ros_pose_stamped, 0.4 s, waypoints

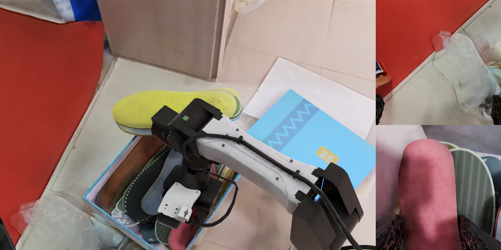R 204 -64 154, -36 31 -88, 76 65 -8, 51. L 280 282 300, 47 2 -88, 4 -100 0, 94. Camera 29 26 918, 42 -21 -88, -44 -90 1
right_pose: {position: {x: 0.2036, y: -0.0644, z: 0.1538}, orientation: {x: -0.416, y: -0.875, z: -0.065, w: 0.239}}
right_gripper: {position: 0.0512}
left_pose: {position: {x: 0.2798, y: 0.2819, z: 0.3002}, orientation: {x: -0.970, y: -0.018, z: -0.243, w: 0.003}}
left_gripper: {position: 0.0940}

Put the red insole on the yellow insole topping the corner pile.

right_pose: {position: {x: 0.2080, y: -0.0686, z: 0.1475}, orientation: {x: -0.417, y: -0.878, z: -0.060, w: 0.228}}
right_gripper: {position: 0.0438}
